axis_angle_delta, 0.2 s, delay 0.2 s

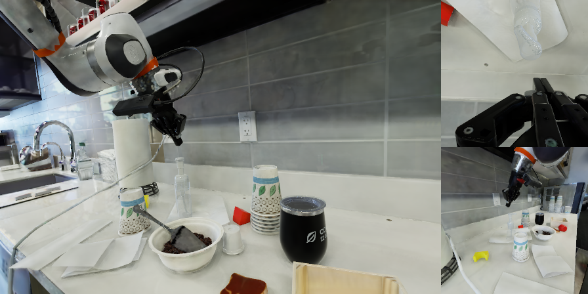R 510 242 241, 48 12 -87, -24 97 0, 0. Camera 136 -324 281, 70 71 -10, 71 -70 -7

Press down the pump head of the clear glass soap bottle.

position: -0.6 -0.8 -2.1; rotation: 0.78 -0.56 0.26 0.1; gripper: 0.0
